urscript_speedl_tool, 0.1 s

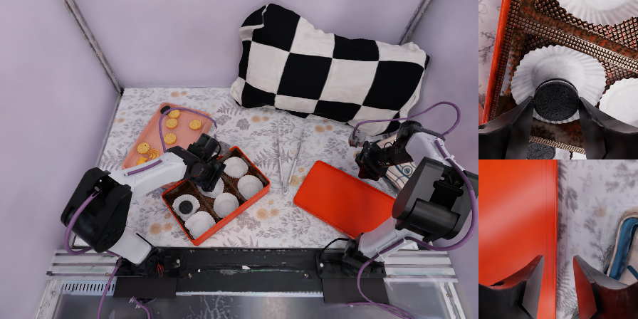R 402 783 411, -41 86 29, 55 -2 84, 34. L -124 814 384, 20 93 32, 85 0 -52, 45. Camera 857, -2 86 51, 100 2 0

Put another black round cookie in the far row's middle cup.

speedl(in_tool([0.000, 0.000, 0.000, 0.00, 0.00, 0.00]), a=5) # right
rq_move(159) # right
speedl(in_tool([-0.010, -0.001, 0.015, 0.00, 0.00, 0.00]), a=5) # left
rq_move(146) # left
